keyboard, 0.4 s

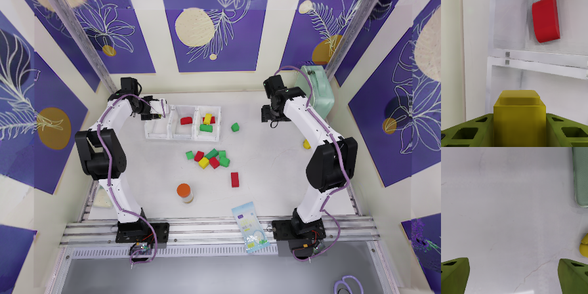R 227 676 544, 18 89 43, 98 -16 -7, 62. L -299 713 621, 32 79 52, 4 54 -84, 30. Camera 853, -1 86 51, 100 1 0

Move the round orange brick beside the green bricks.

R> d45 r1 s7 k1 e11 j4 L> x12
